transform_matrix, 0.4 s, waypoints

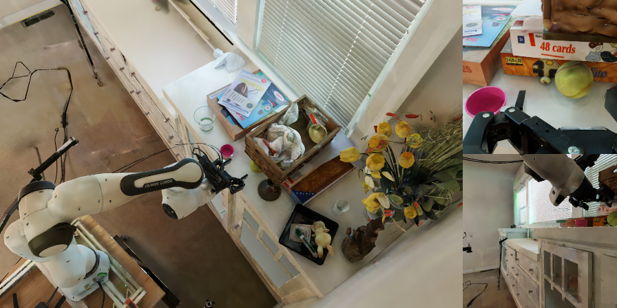R 657 -272 79, 92 -9 -38, -10 -100 -1, 87. Camera 239 -595 1245, 34 29 -89, 66 -75 0
matrix: 0.379 -0.099 0.920 0.657 -0.044 -0.995 -0.089 -0.272 0.924 -0.007 -0.381 0.079; gripper: 0.087

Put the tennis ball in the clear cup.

matrix: 0.374 -0.150 0.915 0.658 -0.049 -0.989 -0.142 -0.296 0.926 0.008 -0.377 0.078; gripper: 0.088
